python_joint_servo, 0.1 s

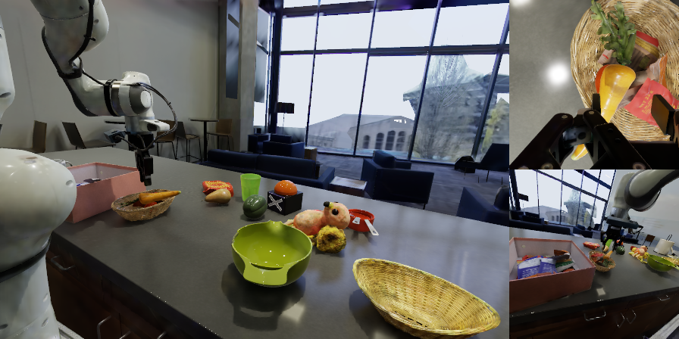R joints 11 -1 15 -131 -2 130 56, 463 220 131, 1 -3 -100, 49 87 -3, 54. Camera -127 -444 382, 89 39 -23, 41 -91 4
arm.servo_j([0.197, -0.011, 0.259, -2.282, -0.035, 2.277, 0.985])
arm.gripper.move(0.054)

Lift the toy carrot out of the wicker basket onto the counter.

arm.servo_j([0.188, -0.018, 0.248, -2.291, 0.007, 2.287, 0.928])
